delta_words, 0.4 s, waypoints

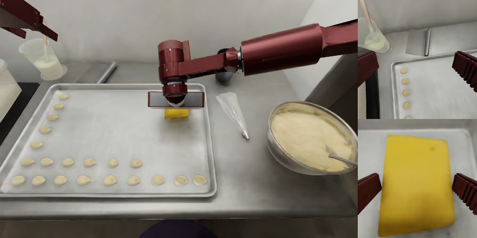R -6 493 415, 0 82 57, 100 0 -1, 89. L -410 262 485, 8 82 56, 99 0 -14, 92. Base. Head 0 54. Camera 534, 0 82 58, 100 0 0

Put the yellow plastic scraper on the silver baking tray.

R left 3 down 21 away 2 tipaway 0 close 11 L right 0 B500500500 E500500
